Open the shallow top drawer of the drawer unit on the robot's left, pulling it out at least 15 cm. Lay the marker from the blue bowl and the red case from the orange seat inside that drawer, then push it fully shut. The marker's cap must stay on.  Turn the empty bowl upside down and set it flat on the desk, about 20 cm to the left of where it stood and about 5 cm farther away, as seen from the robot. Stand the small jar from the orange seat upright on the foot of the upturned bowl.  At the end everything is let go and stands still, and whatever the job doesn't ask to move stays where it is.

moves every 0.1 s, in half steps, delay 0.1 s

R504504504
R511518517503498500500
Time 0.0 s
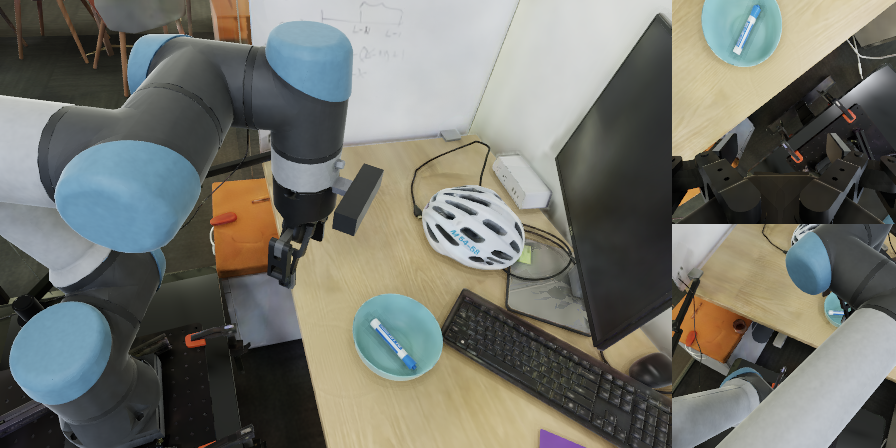C547 R496618338499600499462499407085

R523540539506496500500
R529564563508492500500
R531586586511490500500
R526604607513488502500
R516620625515488505500
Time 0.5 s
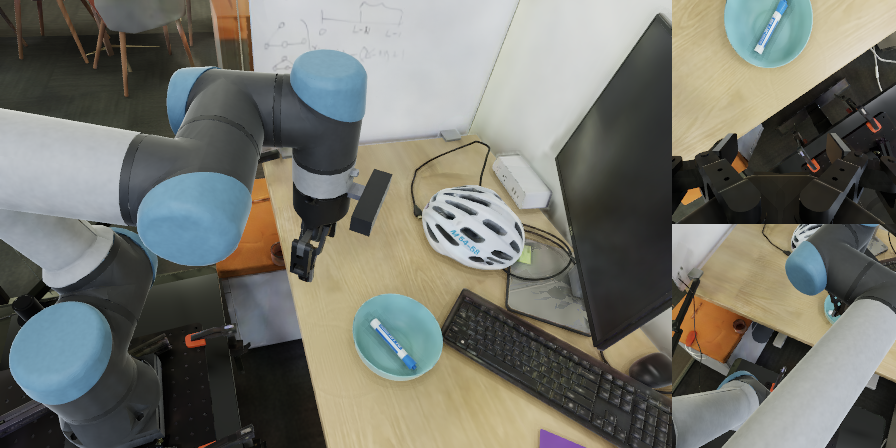C547 R502631352500600505467505406085

R499634641517486506500
R476644649517484506500
R450648654518482508500
R423650652517482509500
R395648645517484512500
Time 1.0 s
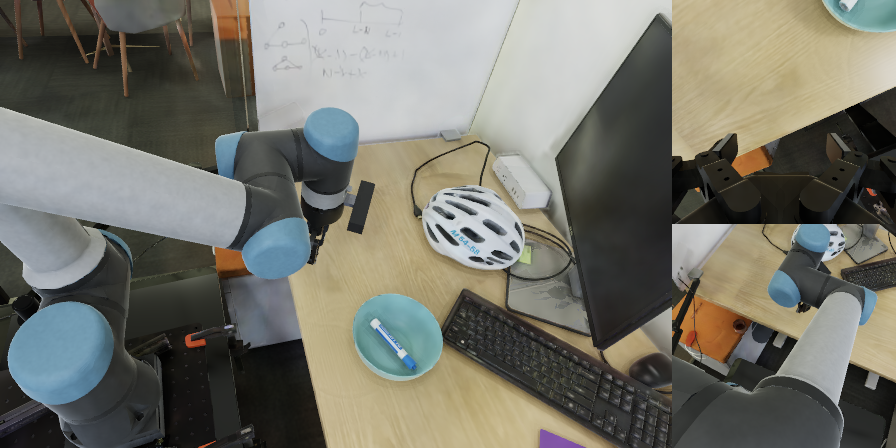C547 R495665388494598520480518404085

R373642631515484513500
R358630612515484516500
R349618593512484516500
R346604573511484514500
R353590554508486514500
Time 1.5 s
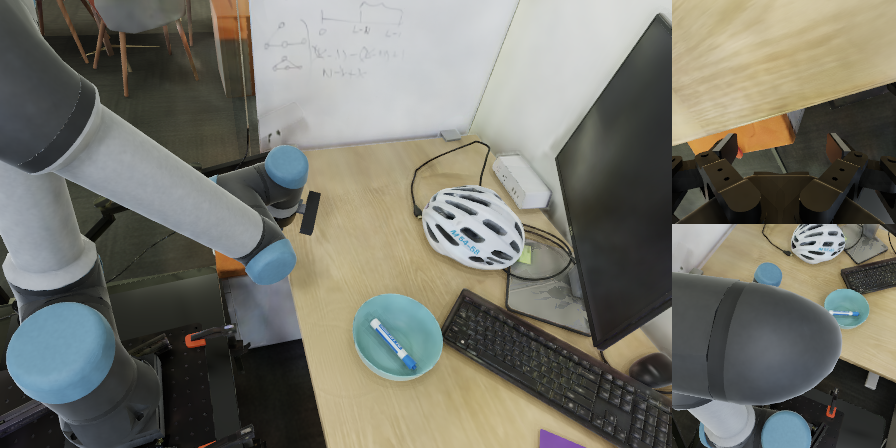C547 R464691412481594529490527404085

R366574536507488513500
R385558521505490511500
R411540510503492509500
R442526502501494507500
R472512499
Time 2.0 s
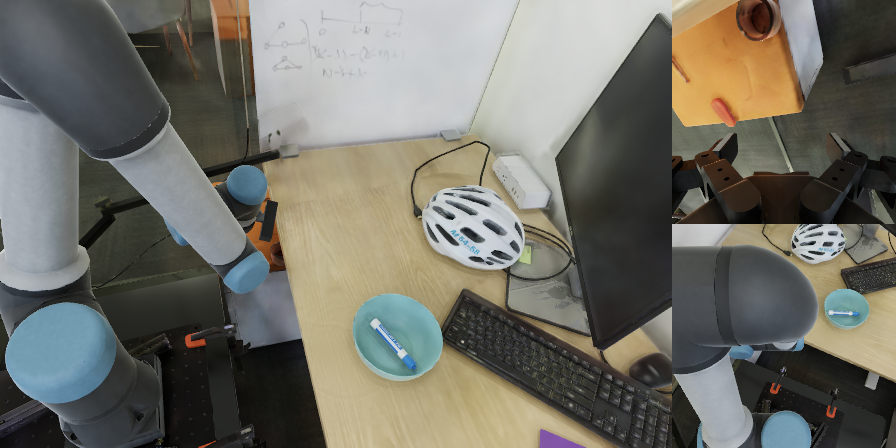C547 R445701416473592530494530405085

R487506495
R493502496
R494502497
R494502497
R494502497
R496502498
hold
